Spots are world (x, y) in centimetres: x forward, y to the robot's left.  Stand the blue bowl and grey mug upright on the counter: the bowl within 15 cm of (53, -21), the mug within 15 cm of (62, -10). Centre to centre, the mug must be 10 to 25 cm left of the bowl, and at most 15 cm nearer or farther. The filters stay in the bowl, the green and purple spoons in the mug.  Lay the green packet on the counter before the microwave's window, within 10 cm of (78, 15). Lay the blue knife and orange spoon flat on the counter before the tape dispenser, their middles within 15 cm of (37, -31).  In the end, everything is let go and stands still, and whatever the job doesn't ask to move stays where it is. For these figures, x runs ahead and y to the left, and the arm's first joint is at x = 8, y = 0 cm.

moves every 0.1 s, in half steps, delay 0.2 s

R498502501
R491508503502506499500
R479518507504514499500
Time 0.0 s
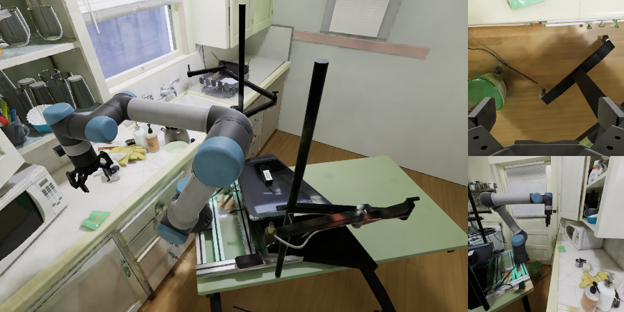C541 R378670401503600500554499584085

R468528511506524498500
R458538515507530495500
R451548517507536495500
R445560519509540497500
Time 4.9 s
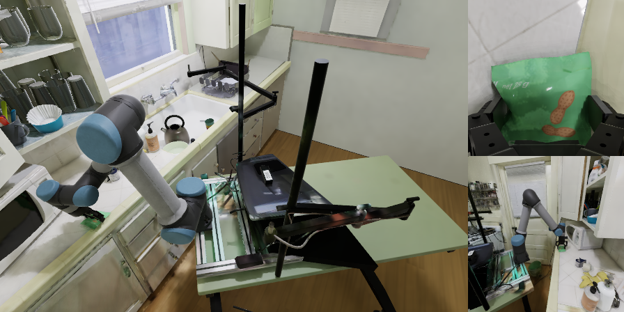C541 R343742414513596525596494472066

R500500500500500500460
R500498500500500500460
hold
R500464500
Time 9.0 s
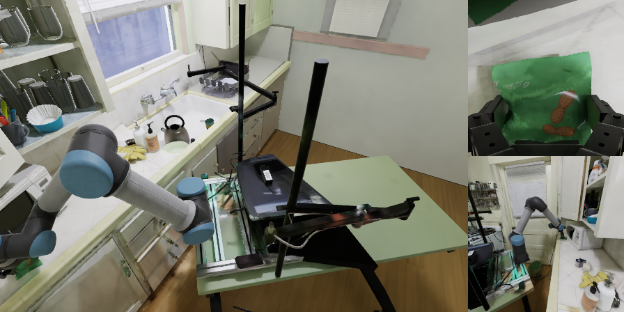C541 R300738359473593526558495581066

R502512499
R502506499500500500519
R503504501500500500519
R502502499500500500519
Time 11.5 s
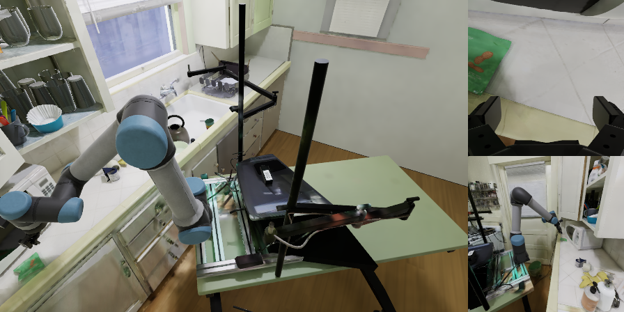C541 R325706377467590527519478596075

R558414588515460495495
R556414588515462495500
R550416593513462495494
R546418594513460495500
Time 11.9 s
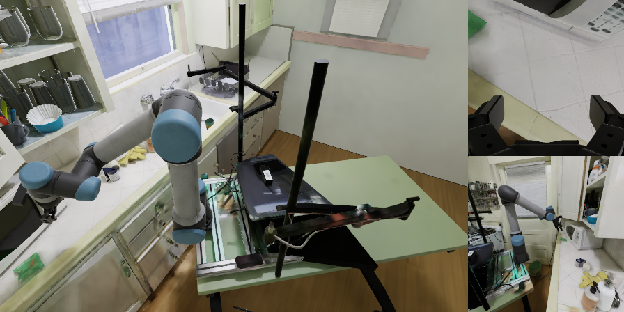C541 R337689394462589527491468594069

R537420599513460495494
R533420599515460495500
R523420602515460495495
R517418602516460497500
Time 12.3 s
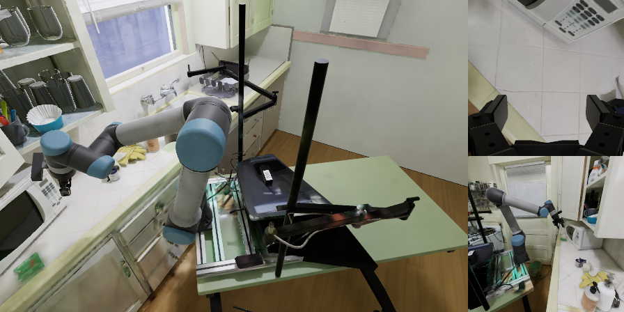C541 R343676409459588524470462588065

R502416603514460497495
R494416604514462497500
R479416603515460495494
R472418603515460495500
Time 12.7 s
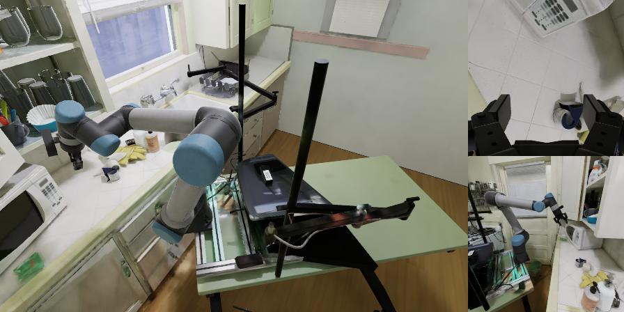C541 R345660429455587521446455571058

R457418596515460495494
R447420591513462495500
R434420583515460495494
R430422580515460495500
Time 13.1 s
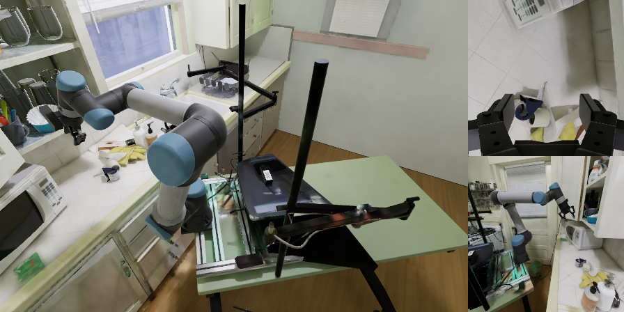C541 R339647445454587518431452554054

R425422575516460497495
R422422574513462495500
R449450548509474497500
R480480522504490499500
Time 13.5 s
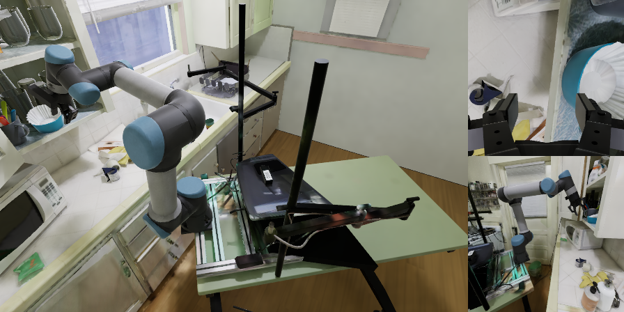C541 R326633458452587514419450531048

R503500501
hold
hold
hold
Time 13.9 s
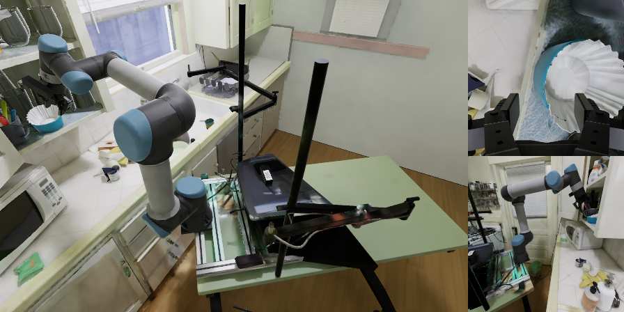C541 R321629463452587513416450523047

hold
R495510504497500492500
R489520506497500486500
R484528508495500480500
R489518504497500486500
R489520504497500491500
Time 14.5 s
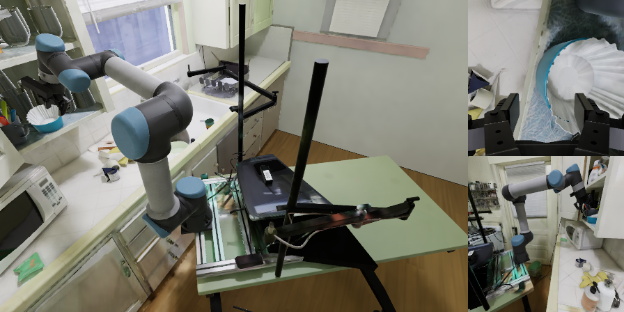C541 R320631463457589512414455524047

R488524502497500492500
R484532503497500491500
R484530503497498491500
R486530503497498491500
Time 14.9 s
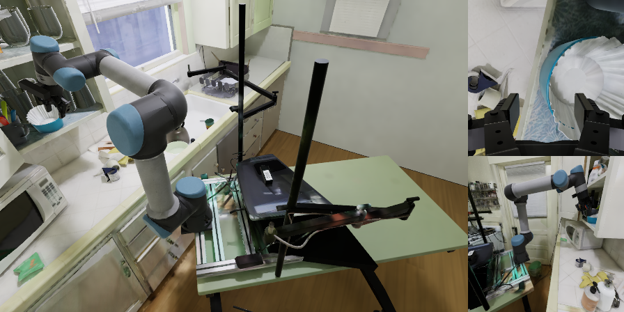C541 R319635464463592510411461525047

R488532502498500494500
R489530500
R489530500
R489528500
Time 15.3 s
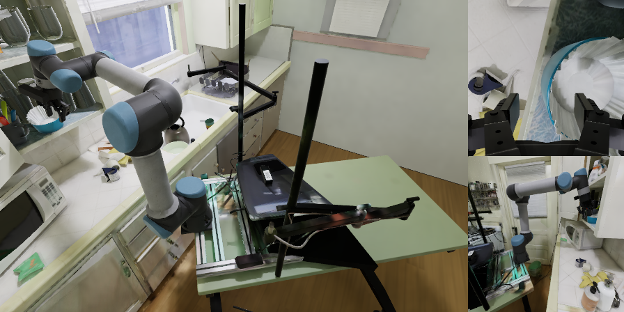C541 R316640465467594509410466525047

R492528501
R494518500
R496516499
R493518498
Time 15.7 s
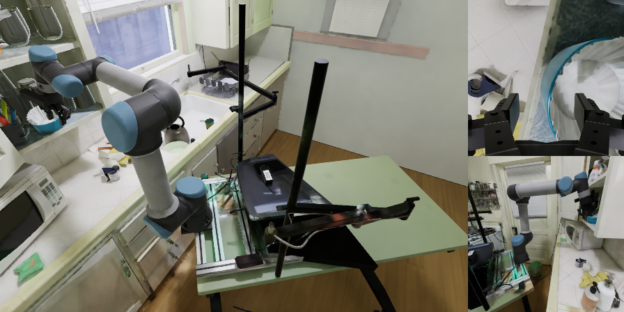C541 R315644466467594509410465525047

R495516498
R496512499
R497508499
R497508499500498500460
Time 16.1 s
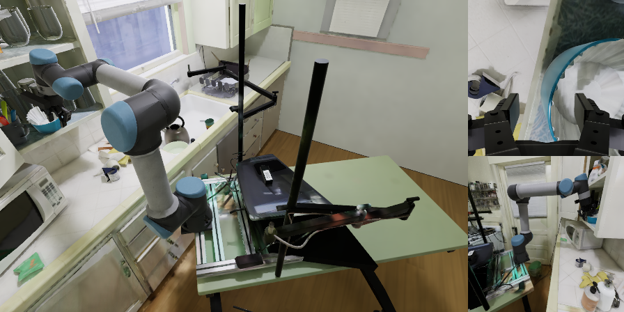C541 R314646466467594509410466525047

R497508499499500498460
R499506498499500498460
R500504500499500498468
R499502498502498499482
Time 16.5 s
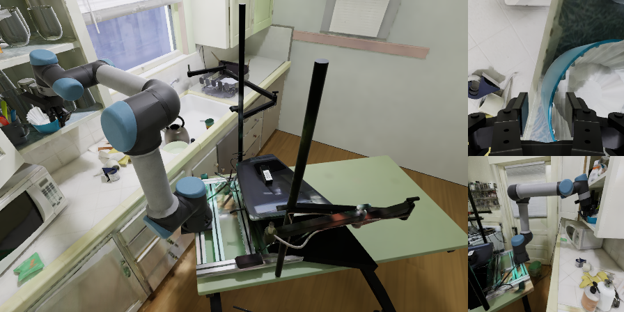C541 R314647466467594509409466525025

R499502498500500500492
R500502500500500500492
R500502500500500500492
hold
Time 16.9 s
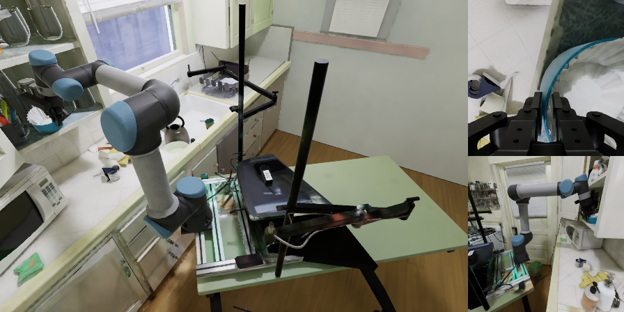C541 R314647465467594509409466525008

hold
hold
hold
R507476495
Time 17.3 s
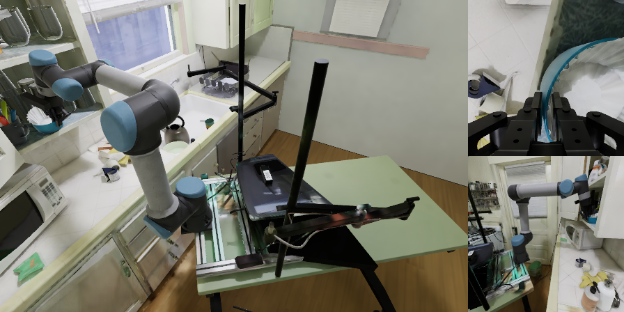C541 R314647466467594509409466525008

R514452491
R513456493
R506478498
R501496502
R500494500
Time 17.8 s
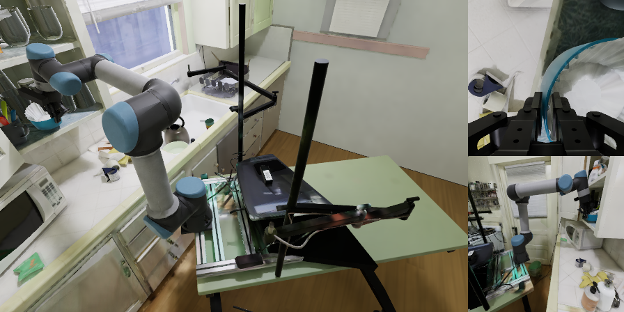C541 R316642464468594509409466525008

R500494500
R500496500
hold
hold
hold
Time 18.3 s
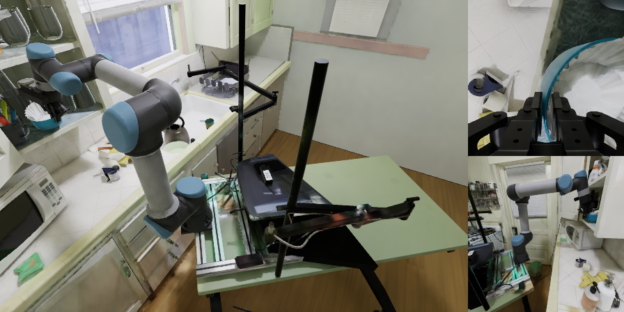C541 R316641464467594509409466525008

hold
R517498488500502500492
R561502457500508500492
R620512418500516500492
R662530388500522500492
R671546383500524500492
R651554398500522500492
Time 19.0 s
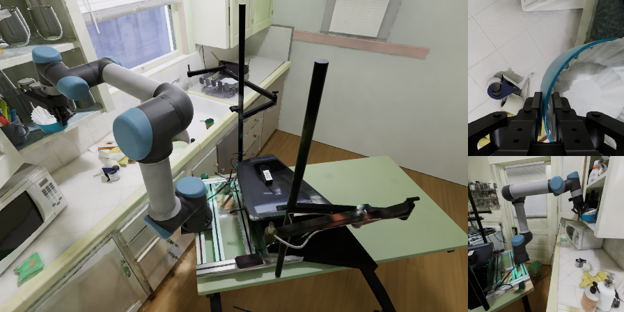C541 R329642455468594511411466530008

R603546432500514500492
R548526468500506500492
R511508490
hold
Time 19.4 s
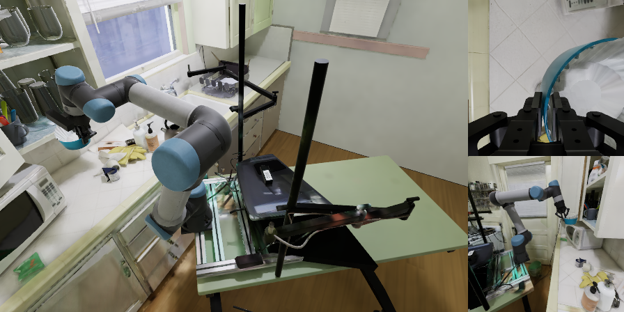C541 R354651439469594515415466541008

hold
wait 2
R494510502
R484530510500504500492
R468562518500508500492
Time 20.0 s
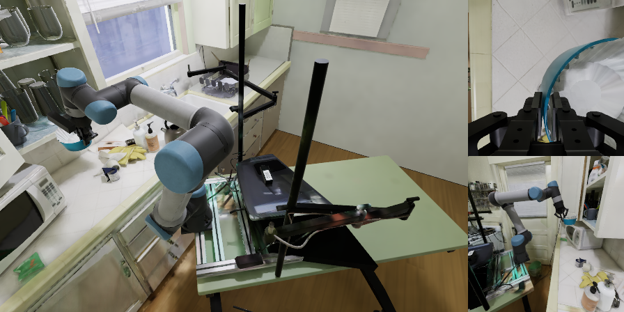C541 R354651439469594515415466541008

R455596524499512498492
R447626525499514498492
R448648522499516498492
R454666514499518498492
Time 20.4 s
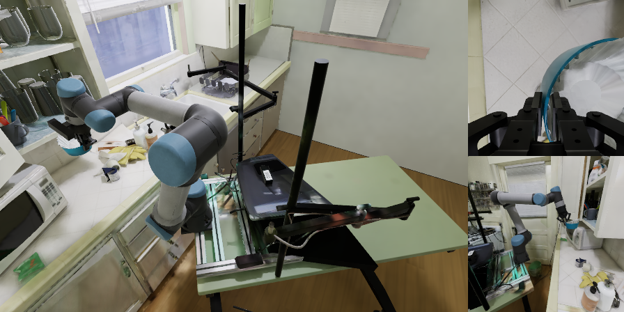C541 R347665443470594517418466546008

R466674506499518498492
R480678497499520498492
R496674489500520500492
R510664480500520500492
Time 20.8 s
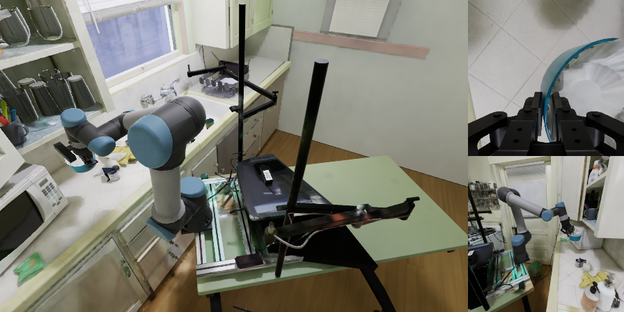C541 R340691445473594520423466554008

R521646476500518500492
R527624474500516500492
R529600475500512500492
R529572479500510500492
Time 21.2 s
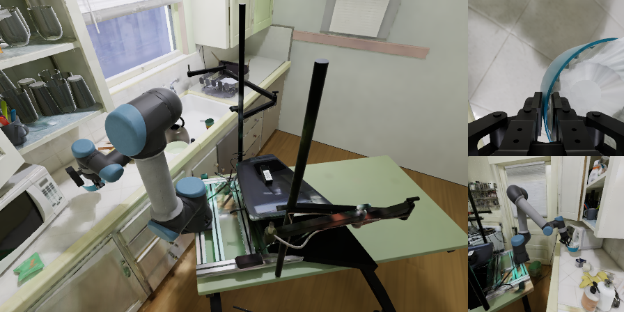C541 R342722441475594523431466564008

R521544486
R511520494
R503508497
R501504497
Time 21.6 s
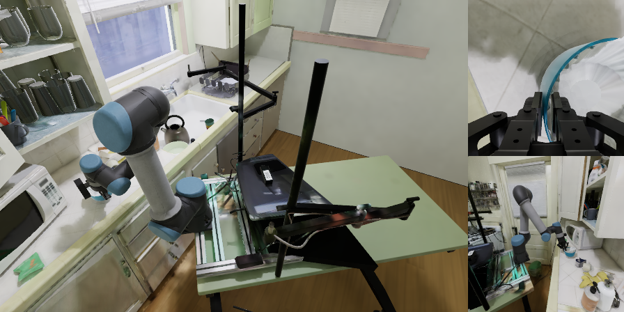C541 R346732438476594525434465567008

hold
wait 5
R500510500
R500522500
R500526500
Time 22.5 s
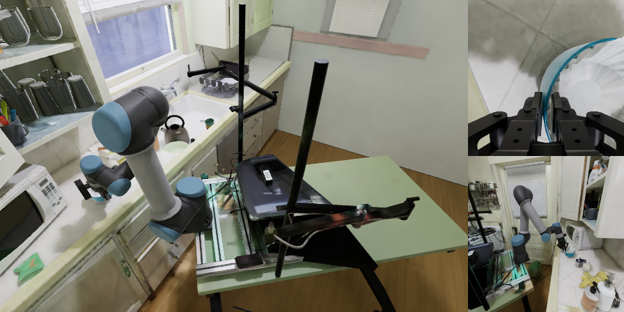C541 R346732438476594524434466567008

R502524499
R500514500
R500510500
R500502500500500500539
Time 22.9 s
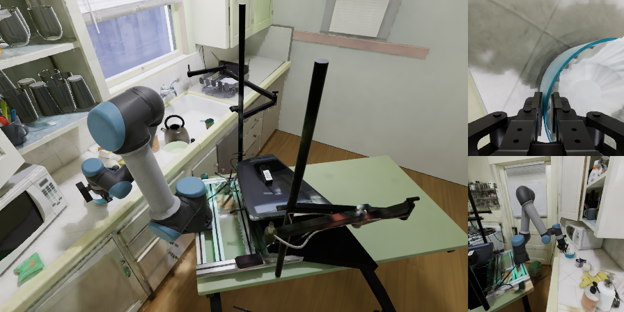C541 R346736438476594524434466567008

R500500500500500500539
R500500500500500500539
R498500501500500500528
R498500501500500500517
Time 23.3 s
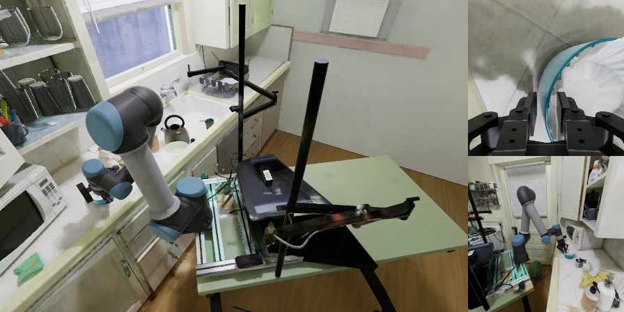C541 R346737438476594524434466567024

R500498500500500500505
R500500500
hold
hold
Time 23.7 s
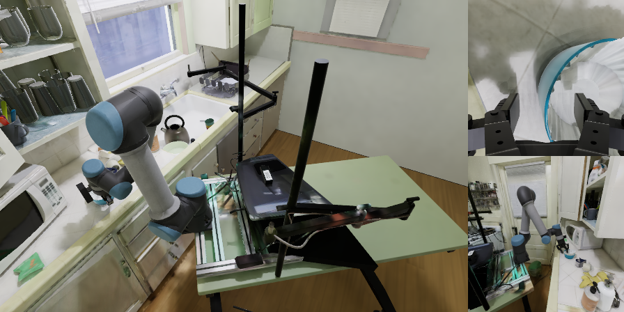C541 R346737438476594524434466567047

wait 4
R508466493
R516436484
R522408478
R524412477
R495396491489508512500
R467384503480514522500
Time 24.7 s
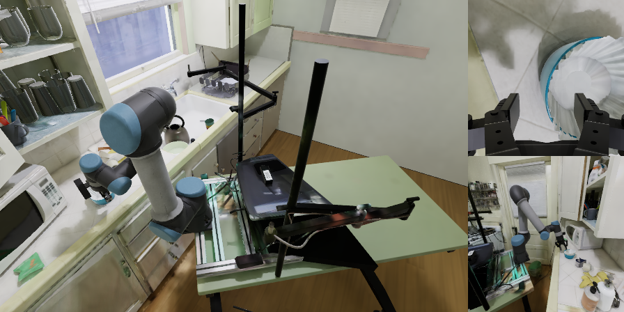C541 R350724435476594524434466567047

R445372513473520531500
R447374512474520528500
R445374513474522528500
R445374513474522528500
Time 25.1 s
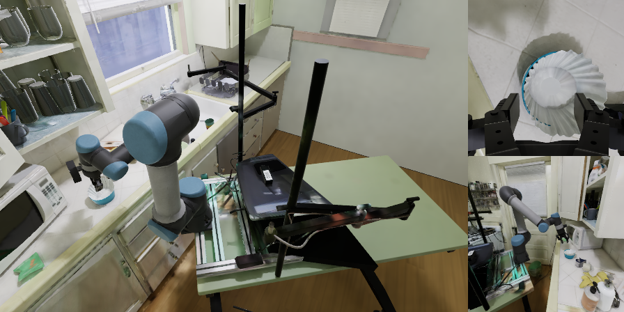C541 R344706435466593516444467576047

R446374515473520531500
R448372514473520531500
R448372514473520531500
R447374512474522528500
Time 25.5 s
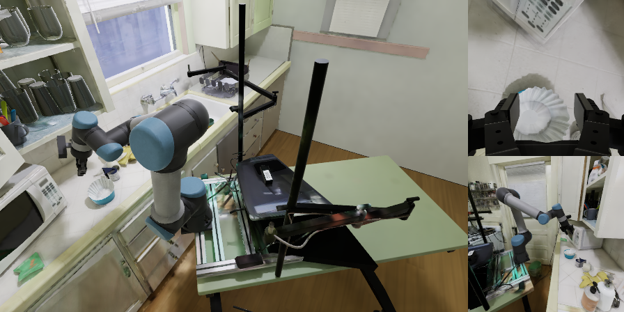C541 R334683437451587506460472587047

R448374514472520529500
R447372512472520529500
R447372512472520529500
R446372510474522528500
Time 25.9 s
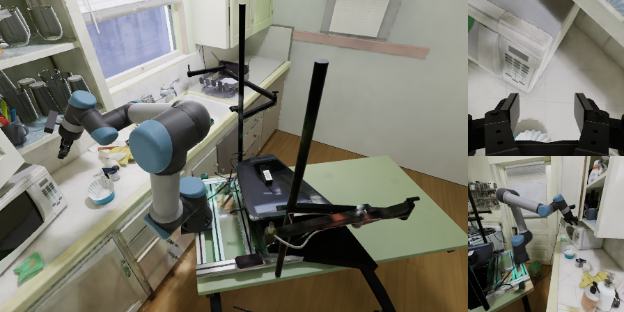C541 R324661439436577499476482595047

R446374510474522528500
R446374510473520531500
R465420508481512519500
R485464505493506509500
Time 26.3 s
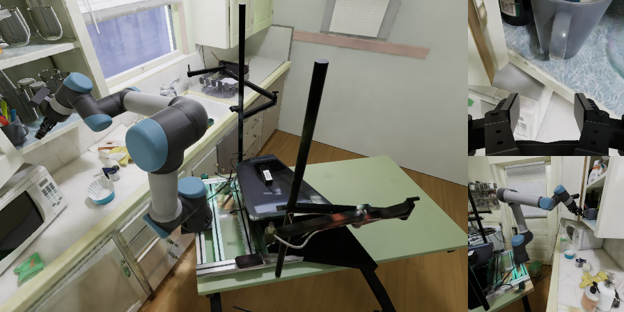C541 R314638440423564496491495599047

hold
hold
hold
hold
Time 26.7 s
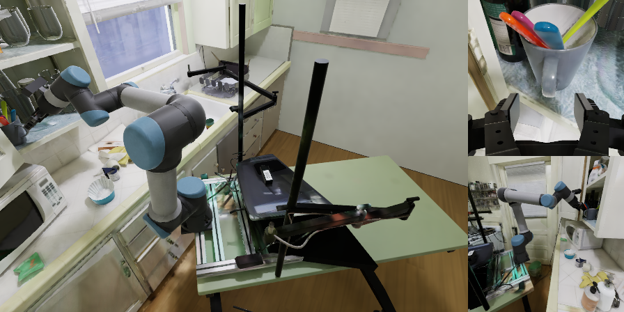C541 R311630441419559496495500600047

R490510501499504496491
R482518502499510492491
R475524500500512489491
R476522498501514491500
R474522499501512491500
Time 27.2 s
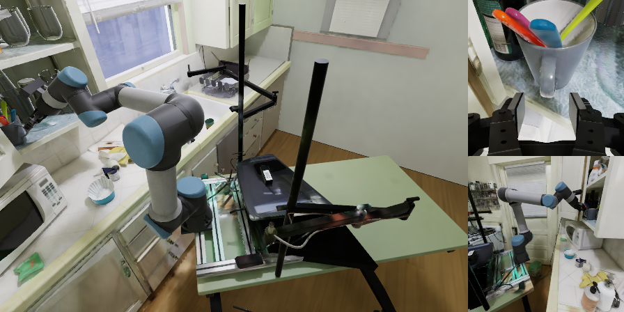C541 R309632441421561499499501600038

R482514498500510494500
R481514500501506496500
R481516500
R473522501499504498500
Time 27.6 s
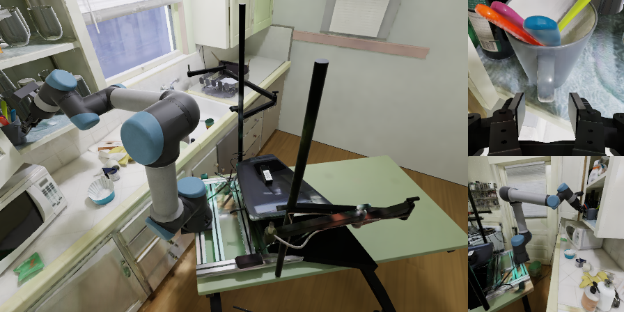C541 R306636441424565505506500600038

R475522500
R477520500499504496500
R479518501
R484512502
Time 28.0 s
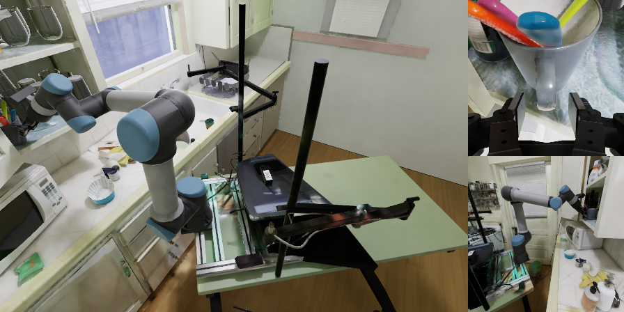C541 R302640441425566506508500600038

R485512501
R485510501
R489508500
R493504498
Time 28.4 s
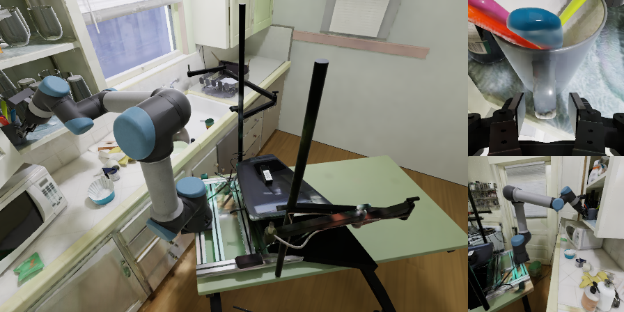C541 R299642442426567506509501600038

R495502498
R496502499500500500463
R497500499500500500463
R497500499502500499463
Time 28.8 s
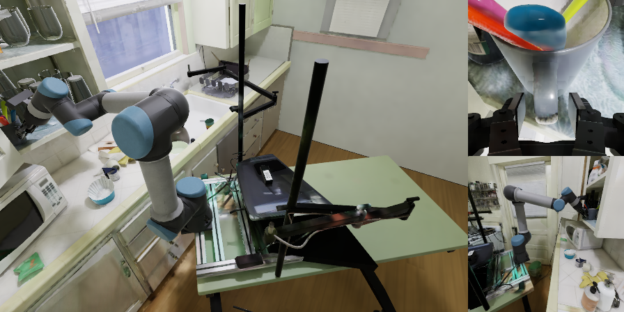C541 R298643442426567506509501600038

R498500501502500499477
R500500500500500500486
R500500500500500500486
R500500500500500500486
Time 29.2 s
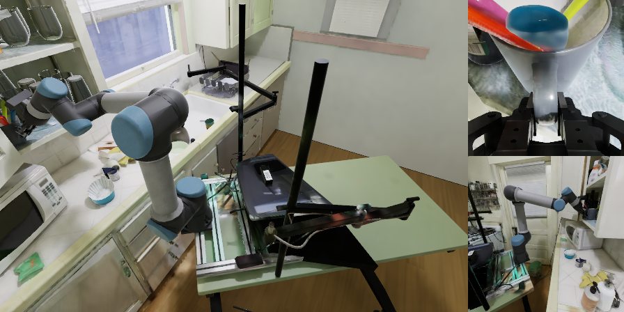C541 R297643442426567507509500600015

hold
hold
hold
hold
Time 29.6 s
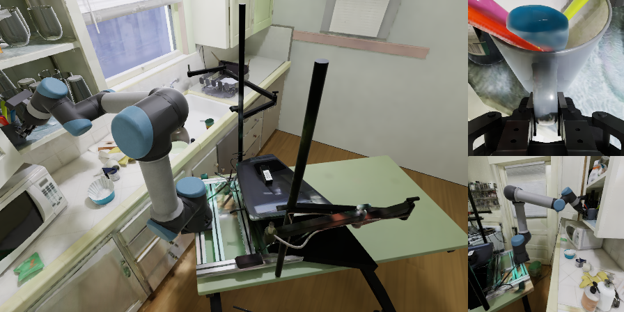C541 R297643441426567506509500600015

R515476505
R529452511
R527456510
R512476504
R500494500
R500494500
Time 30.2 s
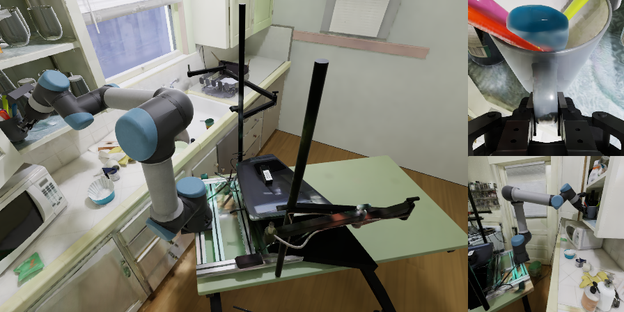C541 R301638443426567506509500600015

R500496500
R500496500
R500496500
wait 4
R511496502
R542496504500504500490
R587496506500506500490
R627504504500510500490
R652514498499512498490
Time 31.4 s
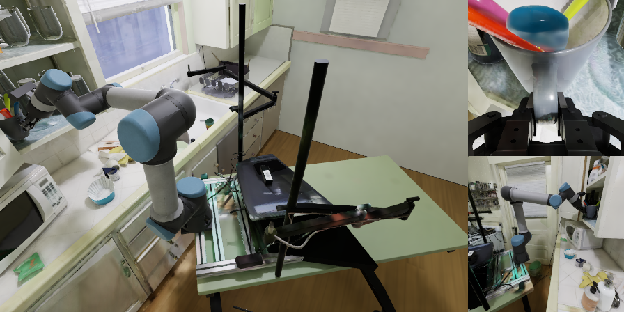C541 R305637443426567507510500600015

R666532489499514498490
R664548478499514498490
R653564472500512500490
R631572469500512500490
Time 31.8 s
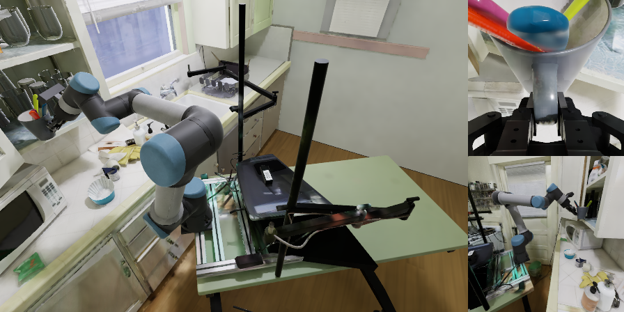C541 R336640442427567514518500598015

R604574470498510501490
R576566475497508499490
R545546484
R521524493
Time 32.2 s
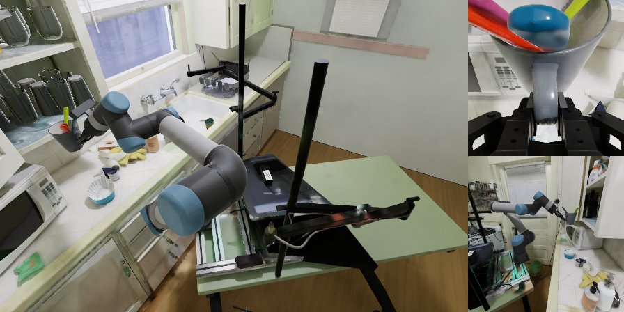C541 R355650437427566518524500597015

R506512498
R500508500
R500508500
R500508500
